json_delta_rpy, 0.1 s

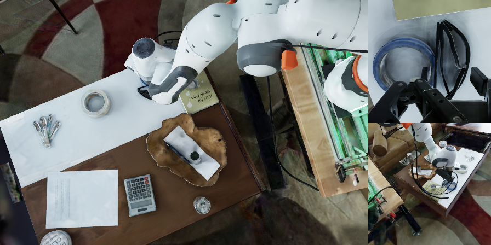R 583 -229 45, 0 3 -100, -6 100 3, 62. Camera 548 186 1271, -4 -20 -98, -98 21 0

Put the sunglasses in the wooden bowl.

{"arm": {"grip": 0.71}}
